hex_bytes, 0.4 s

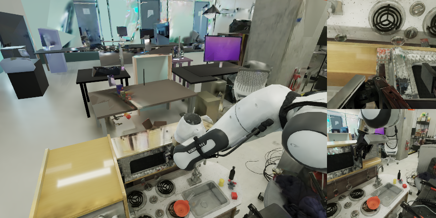R 49 658 677, -18 93 33, -87 0 -50, 52. Camera 991, 0 47 88, 100 0 0

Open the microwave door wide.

8048038007F28027F4DCF
